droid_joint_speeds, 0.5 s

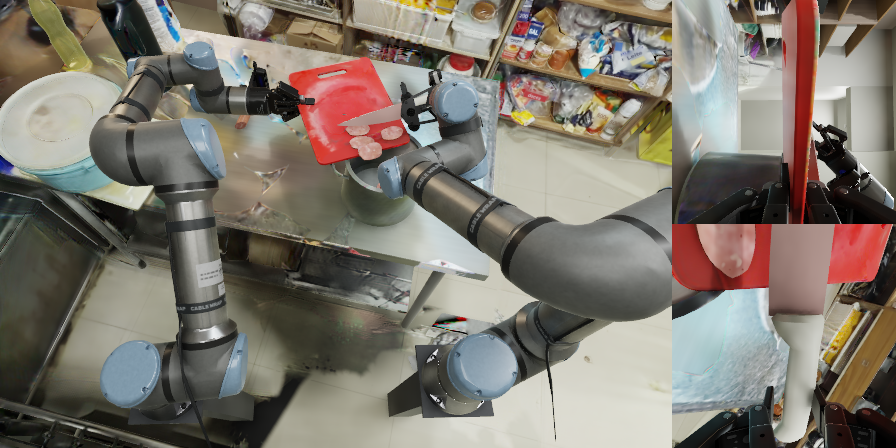R joints -67 -94 -119 -16 66 -91, 639 -321 254, 70 -14 -70, 70 31 64, 37. L joints -84 -146 -53 -168 11 97, 698 4 182, -8 -100 3, 0 3 100, 9. Camera -116 -42 1022, 46 -2 -89, -2 -100 1

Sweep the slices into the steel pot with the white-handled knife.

[-0.03, -0.15, 0.10, 0.11, 0.05, -0.08, 1.00, 0.00, 0.00, 0.00, 0.00, 0.00, 0.00, 1.00]
